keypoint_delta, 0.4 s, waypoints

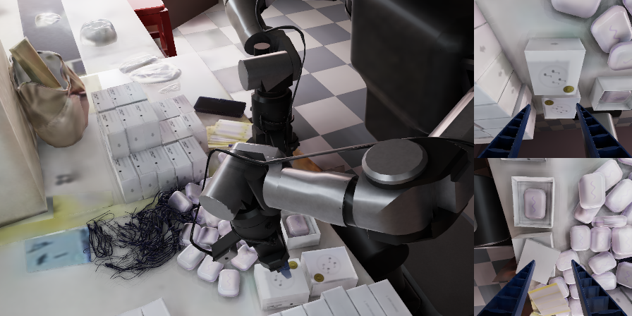R 84 737 773, 6 99 -8, -97 4 -25, 52. L 98 757 530, 34 94 6, -18 0 98, 62. Camera 871, 0 67 75, 100 0 0

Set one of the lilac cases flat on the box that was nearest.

R429461643509498494502499484 L500500500501500496500500505
